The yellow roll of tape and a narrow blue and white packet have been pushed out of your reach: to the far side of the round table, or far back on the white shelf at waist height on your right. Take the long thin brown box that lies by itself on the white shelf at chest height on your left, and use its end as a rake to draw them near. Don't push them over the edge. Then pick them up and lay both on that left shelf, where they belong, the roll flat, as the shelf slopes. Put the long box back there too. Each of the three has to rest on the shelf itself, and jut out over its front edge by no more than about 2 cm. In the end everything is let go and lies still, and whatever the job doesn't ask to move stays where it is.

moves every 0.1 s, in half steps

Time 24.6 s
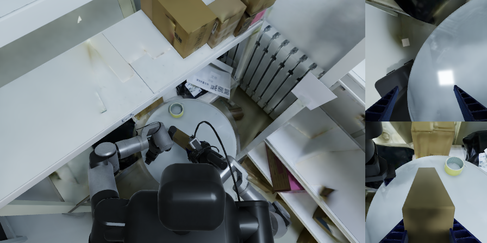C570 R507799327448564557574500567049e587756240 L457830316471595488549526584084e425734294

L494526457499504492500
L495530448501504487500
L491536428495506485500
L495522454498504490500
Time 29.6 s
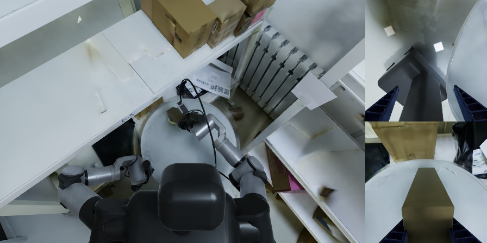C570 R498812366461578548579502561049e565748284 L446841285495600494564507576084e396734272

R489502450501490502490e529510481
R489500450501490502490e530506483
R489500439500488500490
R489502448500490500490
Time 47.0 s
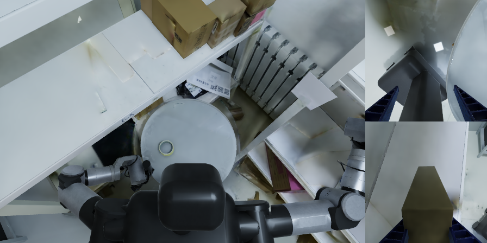C570 R683750284546579461433503426049e622698254 L446841285495600494564507576084e396734272

R498500496
R498500496
R500498496
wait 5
R499502494498484496490
R500502489495468493490
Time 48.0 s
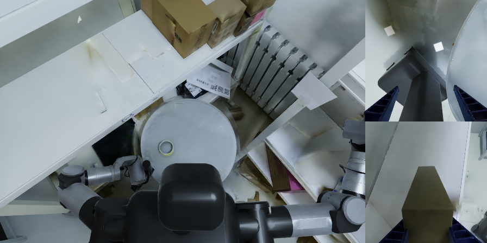C570 R682750283550578463438502421049e623698250 L446841285495600494564507576084e396734272

R502502488494462492490
R502504490496460491490e505480426
R503506492499462492490e501484426
R503504492496462491490
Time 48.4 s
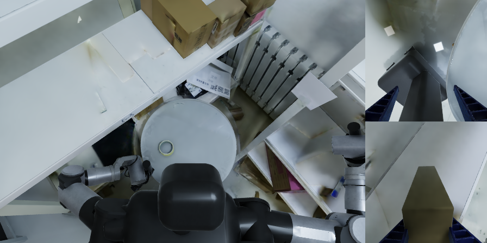C570 R683751281563574477462503407049e624696235 L446841285495600494564507576084e396734272

R503508492498462490490
R499510494500462489490
R498508494500462491490e484510428
R496508495500462491490e480506428
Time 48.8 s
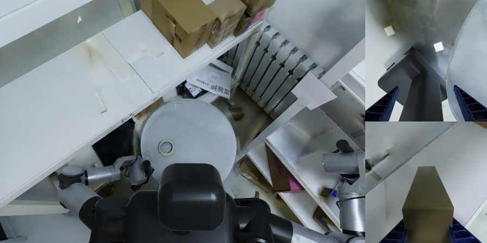C570 R683753280572569495490503401049e621701221 L446841285495600494564507576084e396734272

R494506492500464489490
R492508491502464490490
R488506492504462489490
R485504491504464489490
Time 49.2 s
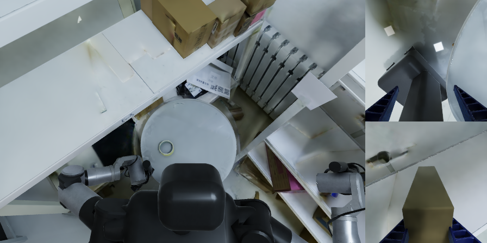C570 R681755278575564516517504402049e614704205 L446841285495600494564507576084e396734272

R478504490504464489490
R476502489503464488490
R470500487506464489490
R465498489506464489490
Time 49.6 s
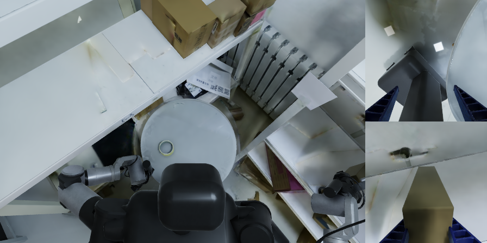C570 R675756277573557538544505410048e601706190 L446841285495600494564507576084e396734272

R459498485508466488490
R453498488509466490490e423494442
R447500484509466490490
R443496485510466489490
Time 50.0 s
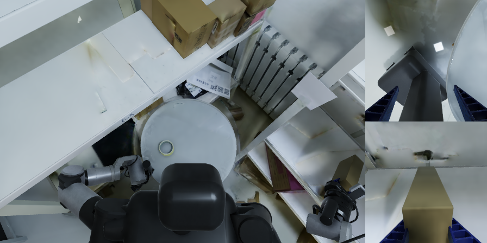C570 R665755275564548560566505425048e587703179 L446841285495600494564507576084e396734272

R435498487511466491490
R432496488512466493490
R429496487512468493490
R429498487512472493490
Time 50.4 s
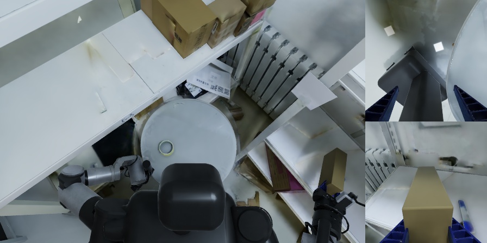C570 R650753274550537578583507444048e578692175 L446841285495600494564507576084e396734272

R452500490508482494490
R452498495509482496490
R439494500513476494490
R445498498509480496490
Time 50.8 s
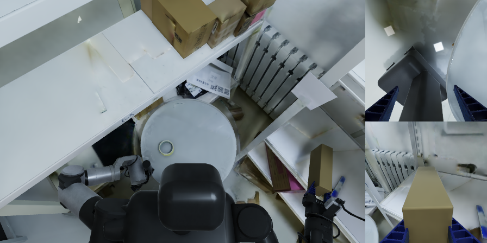C570 R639752274538529588591507459048e575688174 L446841285495600494564507576084e396734272

R445496500509482496490
R435492506514478496490
R439494505514480496490
R441496506512482497490
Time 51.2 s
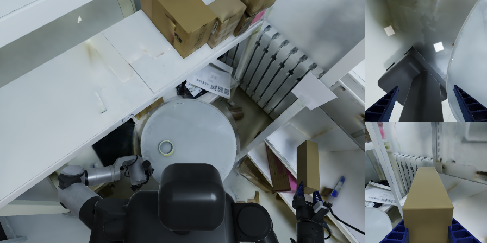C570 R626751275525521595596507473048e574687174 L446841285495600494564507576084e396734272

R435492511514480498490
R432492514514478498490
R433492516514480498490
R432492519515480500490
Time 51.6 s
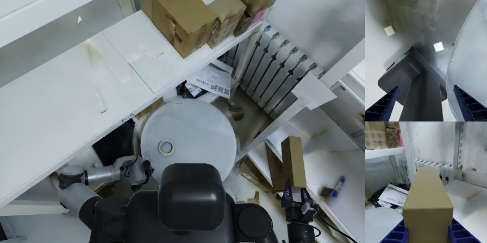C570 R612750278510511599599507489048e574689173 L446841285495600494564507576084e396734272

R430490519515480500490
R457494512511488500490
R457494516512488502490
R441490521513482501490
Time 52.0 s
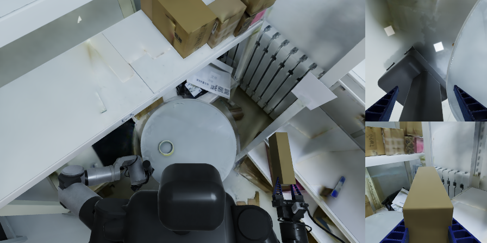C570 R601748281499503600600507500048e575693174 L446841285495600494564507576084e396734272

R430490526515480500490
R453492518512488502490
R452490521510486502490
R439488526512482502490
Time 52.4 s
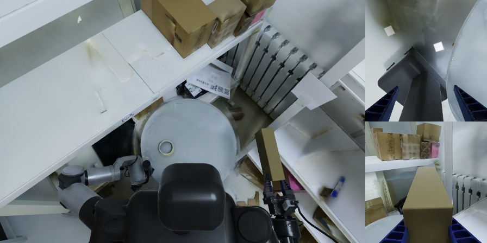C570 R592748285490497599599507510048e577697174 L446841285495600494564507576084e396734272

R428486531516480502490
R452490521512488503490
R453490522511488504490
R440488528512484503490
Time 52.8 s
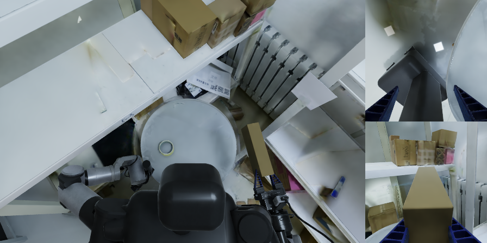C570 R579746290478488597597507523048e580703176 L446841285495600494564507576084e396734272

R429486533514482503490
R453490522510488502490
R454488524508488503490
R443488529511484504490
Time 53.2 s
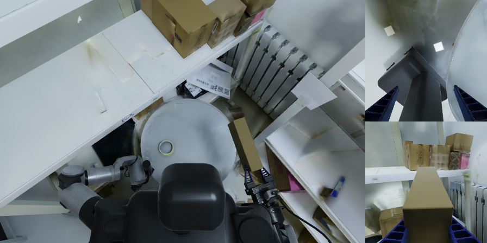C570 R568744296468482593594507533048e583710179 L446841285495600494564507576084e396734272

R432484534513482505490
R454490524508488503490
R454488524508488503490
R441486530511484504490
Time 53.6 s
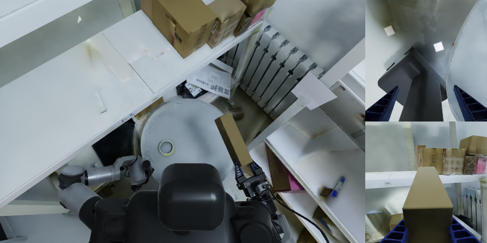C570 R557743301460476588590507543048e587717183 L446841285495600494564507576084e396734272

R432482534511482506490
R453486522508488503490
R453486522506488504490
R443486529506486504490
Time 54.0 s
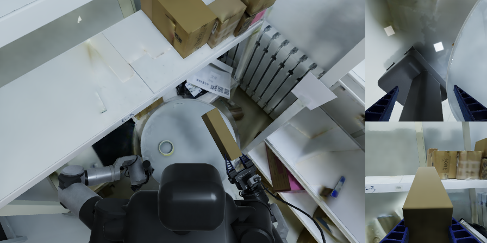C570 R546741307452471583585506551048e590725189 L446841285495600494564507576084e396734272

R431480532509484505490
R452484521506488504490
R452482521506488504490
R442482527506486504490
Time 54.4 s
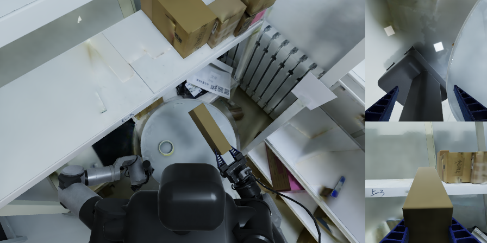C570 R536738312446467577580506559048e593733197 L446841285495600494564507576084e396734272

R432478529507484506490
R454484520506488504490
R453484518503490503490
R440484524503488501490
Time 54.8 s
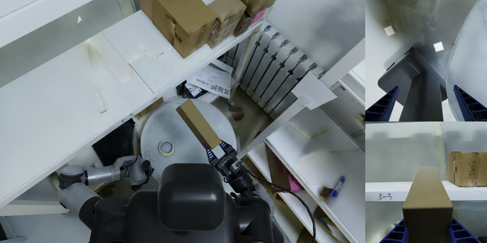C570 R525736317440465572575506566048e595740206 L446841285495600494564507576084e396734272

R430474524505484502490e511536567
R453480516503488503490
R453482516503488503490
R441482519501488502490
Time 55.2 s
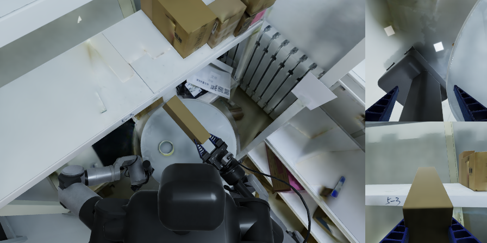C570 R514733321434463566569506572048e596745217 L446841285495600494564507576084e396734272

R431476521503486501490
R451480512503490501490
R451480512503490501490
R439480515500488500490
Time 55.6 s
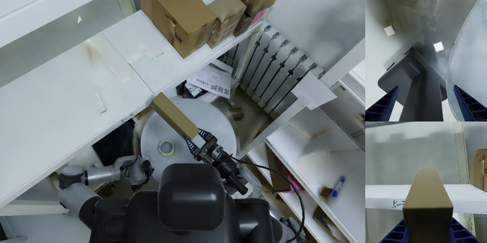C570 R503730325430463561563505577048e595750228 L446841285495600494564507576084e396734272

R430472515500486500490
R451480508502490499490
R450478506502490499490
R438478512499488498490
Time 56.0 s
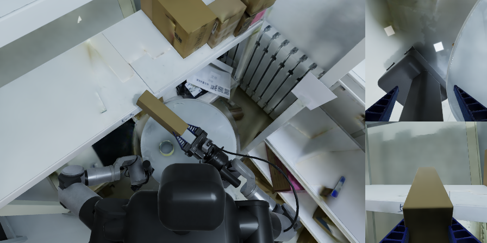C570 R491726327425464555558505582048e594752240 L446841285495600494564507576084e396734272

R429470511500486500490
R450480506500490500490
R450482504499490498490
R438480507498490496490
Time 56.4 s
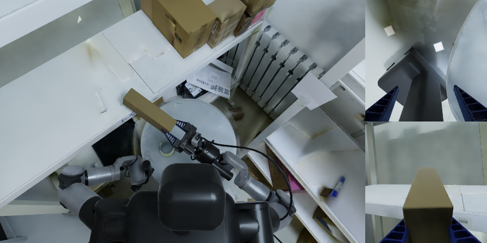C570 R480722330420467550552505585048e591752253 L446841285495600494564507576084e396734272

R426472506498488496490
R449480503499490498490
R449480503500490496490
R437482505498490494490
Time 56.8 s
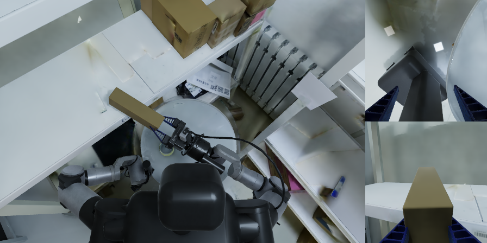C570 R469719331416470546546504588048e586751265 L446841285495600494564507576084e396734272

R425474504498488496490
R448482501498492496490
R449484503499492494490
R436484504498488494490
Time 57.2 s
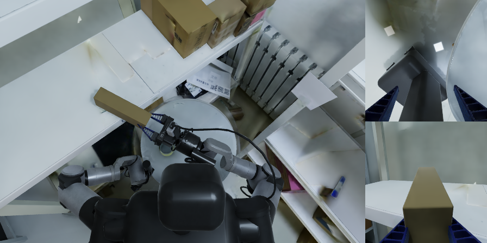C570 R457716332412474541541505591048e580747277 L446841285495600494564507576084e396734272

R425478504499486494490
R449488503499492494490
R448490505499492494490
R434492509497490493490
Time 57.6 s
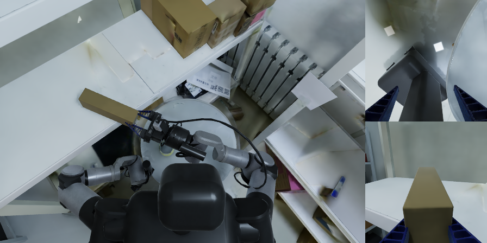C570 R445714333409479535535504594048e573741288 L446841285495600494564507576084e396734272

R424488511499488492490
R449492507500492496490
R450496511500492496490
R437502516499488492490
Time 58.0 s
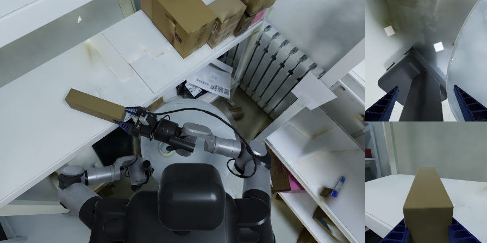C570 R433713336406484529529505596048e565732297 L446841285495600494564507576084e396734272

R434500518500488491490
R452500514501492493490
R461508510500494496490
R466512508
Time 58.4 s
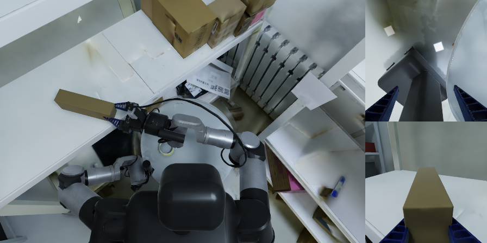C570 R424715339404488524524503597048e557724303 L446841285495600494564507576084e396734272

R470516506499496498490
R476512506
R481506506
R486504502
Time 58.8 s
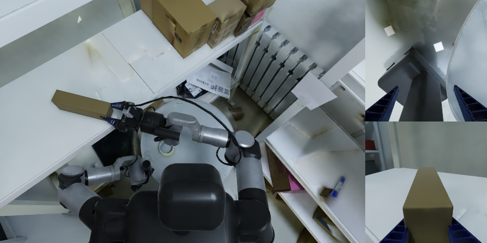C570 R420717340403489523523504597048e553723303 L446841285495600494564507576084e396734272

R489506500
R493510499
R492512497
R493512499
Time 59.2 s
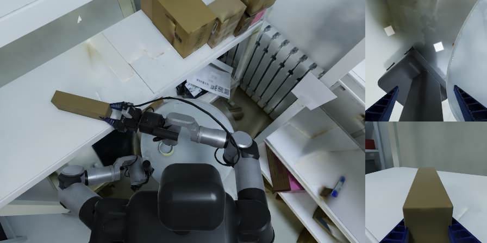C570 R418719341403489523523504597049e551724303 L446841285495600494564507576084e396734272

R495508498
R497504499
hold
hold
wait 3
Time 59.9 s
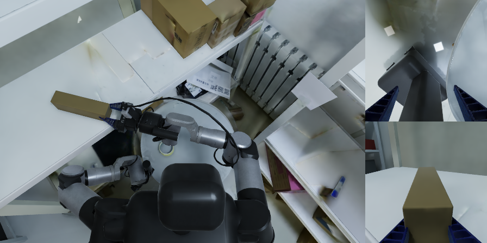C570 R418720341403489523522504597049e551724303 L446841285495600494564507576084e396734272

R499502498500498500538
R499500498500498500538
R500498500500500500532
R501498502500500500511
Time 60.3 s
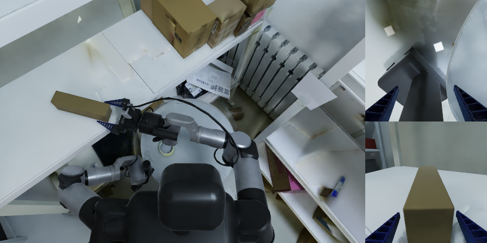C570 R418720340403489522522504598085e551724303 L446841285495600494564507576084e396734272

hold
hold
hold
R528500494
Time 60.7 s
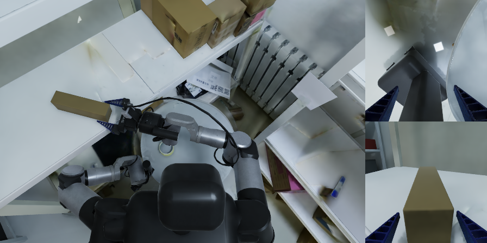C570 R418720340403489522522504598085e551724303 L446841285495600494564507576084e396734272

R557498486
R569494483
R559486481
R547486484
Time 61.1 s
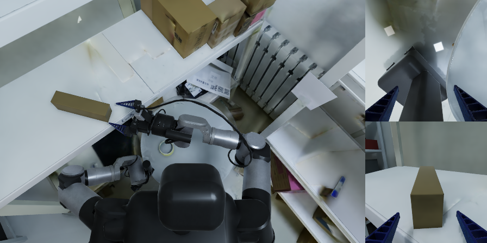C570 R431719338403489522522503598085e564724302 L446841285495600494564507576084e396734272

R538488488
R531490491
R525490493
R519492494
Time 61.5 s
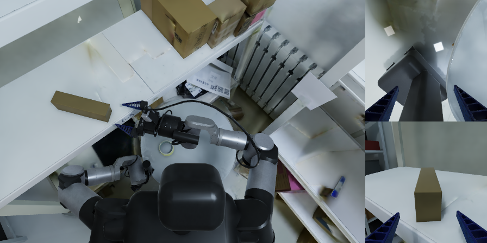C570 R437717336403489522522503598085e571723301 L446841285495600494564507576084e396734272

R515494495
R514494496
R514494496
R514494496
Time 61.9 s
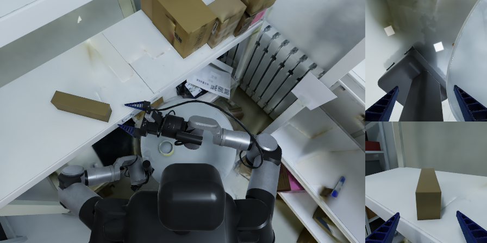C570 R440716335403489522521503598085e573722301 L446841285495600494564507576084e396734272

R514496496
R508496499
hold
hold
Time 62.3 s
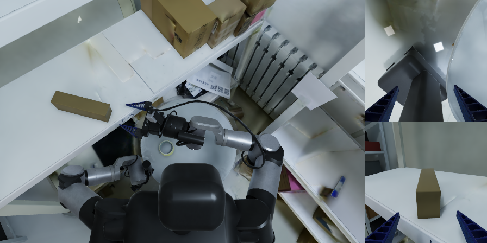C570 R441716335403489522522503598085e575722300 L446841285495600494564507576084e396734272

hold
R528510499499504498480
R555522496501510497480
R567530495501514497489
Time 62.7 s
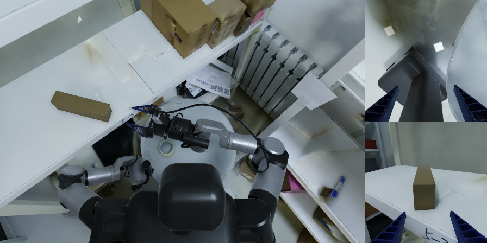C570 R448718335404490526526503596066e581725297 L446841285495600494564507576084e396734272

R543518494499508498500
R544518496499508498500
R557522495500510500500
R567532495499512498500
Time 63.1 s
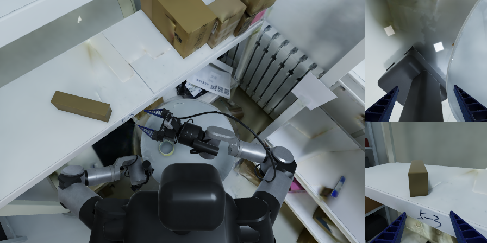C570 R458722334406491532532503595066e588729290 L446841285495600494564507576084e396734272

R544520496500506500500
R542518497500506500500
R556524498500510500500
R568532497499512498500
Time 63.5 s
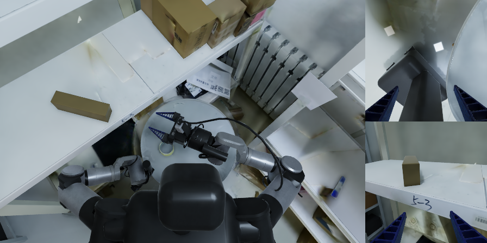C570 R470728334408492539539503592066e597733280 L446841285495600494564507576084e396734272

R544520496500506500500
R542518497500506500500
R556522498500510500500
R568530497499512498500
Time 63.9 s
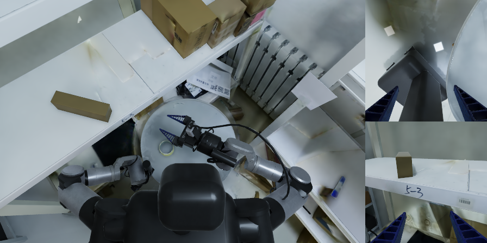C570 R481733333411493544544503590066e603734270 L446841285495600494564507576084e396734272

R544518496499508498500
R545518498499508498500
R558522497502510499500
R568532497499512498500
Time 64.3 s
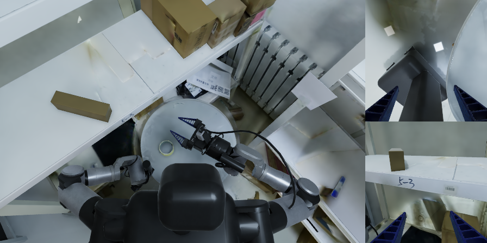C570 R492737333414494550550503586066e608734259 L446841285495600494564507576084e396734272

R544520496499508498500
R544518496499508498500
R557520495499510498500
R570530496499512498500
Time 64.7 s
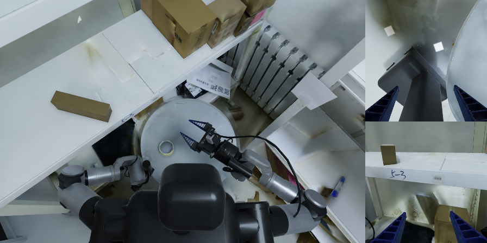C570 R501741332417495555555503583066e612733250 L446841285495600494564507576084e396734272

R546518495499508498500
R547520497498510496500
R559520494498512496500
R569528492498514496500
